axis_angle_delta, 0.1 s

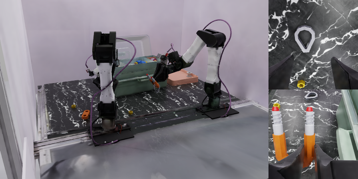R 266 -56 119, -8 99 -14, 99 10 7, 17. L 249 230 78, 27 21 -94, 70 -71 5, 65. Camera -919 553 583, 86 -35 -37, -38 -93 0

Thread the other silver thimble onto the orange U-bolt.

right position: 0.0 0.0 0.0; rotation: 0.26 -0.68 -0.69 0.1; gripper: 0.0
left position: -0.9 0.9 -0.2; rotation: 0.61 0.73 0.31 3.1
